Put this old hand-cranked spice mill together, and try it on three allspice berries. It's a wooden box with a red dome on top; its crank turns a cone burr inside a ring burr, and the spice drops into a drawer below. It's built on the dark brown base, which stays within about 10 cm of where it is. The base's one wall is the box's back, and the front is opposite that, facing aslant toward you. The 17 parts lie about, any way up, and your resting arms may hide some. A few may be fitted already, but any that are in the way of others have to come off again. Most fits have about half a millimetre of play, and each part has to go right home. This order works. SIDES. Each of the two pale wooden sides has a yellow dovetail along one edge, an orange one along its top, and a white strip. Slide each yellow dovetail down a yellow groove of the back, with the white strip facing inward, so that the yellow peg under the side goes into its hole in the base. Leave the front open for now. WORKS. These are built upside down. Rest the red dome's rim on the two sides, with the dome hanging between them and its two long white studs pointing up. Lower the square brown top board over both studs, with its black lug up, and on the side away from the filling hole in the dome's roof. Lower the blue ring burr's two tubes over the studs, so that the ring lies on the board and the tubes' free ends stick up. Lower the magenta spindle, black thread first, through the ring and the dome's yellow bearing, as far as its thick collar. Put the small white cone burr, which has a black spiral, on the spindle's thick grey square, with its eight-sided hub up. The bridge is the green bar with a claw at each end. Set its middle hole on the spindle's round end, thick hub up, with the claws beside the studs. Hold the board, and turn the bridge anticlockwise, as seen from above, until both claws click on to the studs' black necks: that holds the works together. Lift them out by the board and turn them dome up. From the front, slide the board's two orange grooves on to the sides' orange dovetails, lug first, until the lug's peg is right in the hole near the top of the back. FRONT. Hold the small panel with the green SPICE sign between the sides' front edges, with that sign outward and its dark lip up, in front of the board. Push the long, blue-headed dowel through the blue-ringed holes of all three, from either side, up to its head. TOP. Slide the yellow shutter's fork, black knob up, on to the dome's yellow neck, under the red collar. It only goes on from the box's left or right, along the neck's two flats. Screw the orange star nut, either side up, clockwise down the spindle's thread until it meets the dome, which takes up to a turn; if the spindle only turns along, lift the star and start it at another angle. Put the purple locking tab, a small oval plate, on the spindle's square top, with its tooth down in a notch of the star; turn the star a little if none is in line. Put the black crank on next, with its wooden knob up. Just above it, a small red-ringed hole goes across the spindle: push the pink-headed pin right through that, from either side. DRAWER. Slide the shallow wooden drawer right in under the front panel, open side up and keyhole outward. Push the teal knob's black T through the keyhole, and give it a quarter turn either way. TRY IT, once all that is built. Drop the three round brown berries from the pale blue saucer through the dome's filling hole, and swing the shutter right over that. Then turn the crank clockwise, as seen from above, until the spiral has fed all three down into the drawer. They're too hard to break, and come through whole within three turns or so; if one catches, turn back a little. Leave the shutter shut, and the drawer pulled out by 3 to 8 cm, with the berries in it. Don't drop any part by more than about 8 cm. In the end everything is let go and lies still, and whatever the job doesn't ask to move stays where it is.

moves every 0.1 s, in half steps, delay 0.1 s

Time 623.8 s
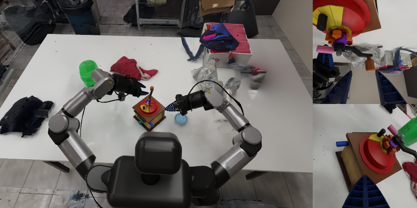C556 R516724392418557505472452583000e604686329 L490700410567567532458499591043e402673341

R493500513 L506496506499496498500
R492500511497502499500 L506496506
R494500510497502499500 L506496506501496497500
R494500510497500499500 L506496506
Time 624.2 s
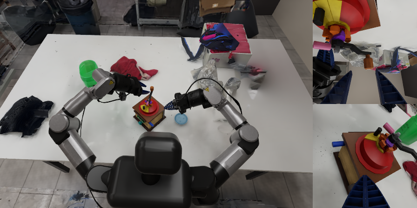C556 R515724394418557504472454584000e601686331 L491699412567566534456499590043e403673341

R493502508496500500500 L505498504500496500500
R493500508 L503498505
R495500507 L506496503501498497500
R495500507498500501500 L505496504
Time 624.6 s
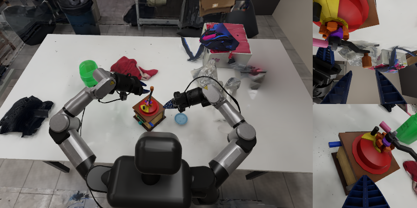C556 R514724396418557503473456585000e599687333 L492698413566566535454499589043e404672341

R495500507 L505498504501496497500
R495500507497500499500 L505498504
R495500507496500500500 L504498503
R495500507 L502498504500498500500
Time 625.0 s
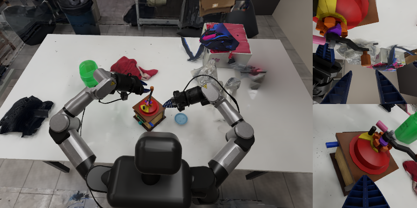C556 R513724397418557503473457586000e598687335 L493698413567565537452500588043e404672341

R495500507 L505498504500496500500
R494500506497502499500 L504498503
R496500502 L504498500
hold
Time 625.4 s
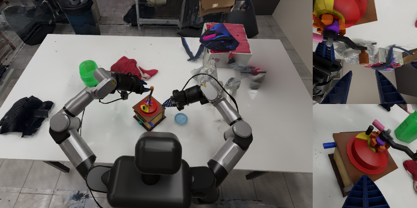C556 R512724398418557502474459587000e596687336 L493697414566565538450500587043e404672342

hold
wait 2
R498506501
R500510500
R500512500
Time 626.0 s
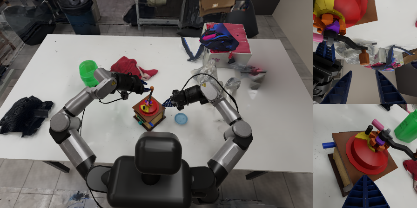C556 R512724399418557503474459587000e596687336 L493697414566565538450500587043e404672342

R500512500
R500512500
R502512499
R502514499500498500500
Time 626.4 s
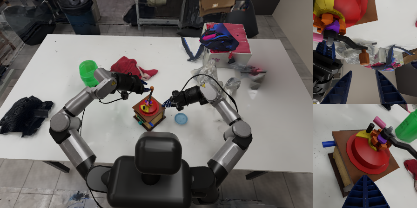C556 R512725399418557502474459587000e596688336 L493697414566565538450500587043e404672342

R500512500
R500510500
R501510497
R501512497
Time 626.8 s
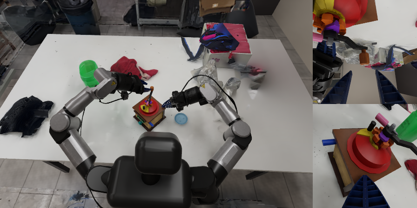C556 R512727399418557502473459587000e596688337 L493697414566565538450500587043e404672342

R502514499
R502512499
R500510500
R500506500
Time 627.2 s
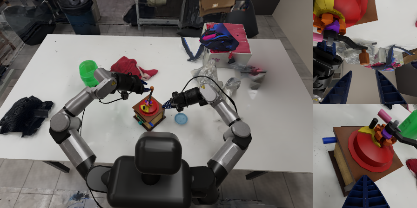C556 R512729399418557502473459587000e596689336 L493697414566565538450500587043e404672342

R500504500
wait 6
R501506497
R501508497
R502508499
R502508499
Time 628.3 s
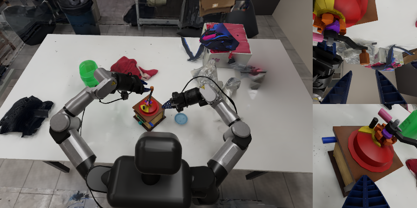C556 R512729399418557502473458587000e596690336 L493697414566565538450500587043e404672342

R501508497
R501508497
R502508499
R502508499
R501508497
R501508497
R502508499 L504508503
R502508499 L506514503
R501508497 L506518503
R503508496 L504516503
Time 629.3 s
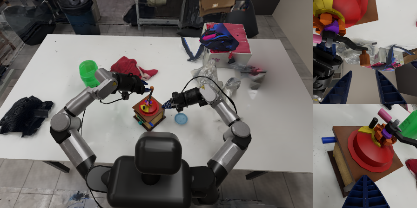C556 R512729399418557502473458587000e596690336 L494698415566564538450499587043e404672342

R504508498 L504514503
R504508498 L502514504
R502508499 L502514504
R501508497 L502512504
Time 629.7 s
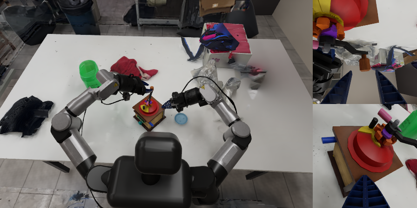C556 R512729399418557502473458587000e596690336 L495701415566565538450499587043e405673343

R503508496 L503508501
R504508498 L504508503
R504508498 L504508503
R504508498 L504510503
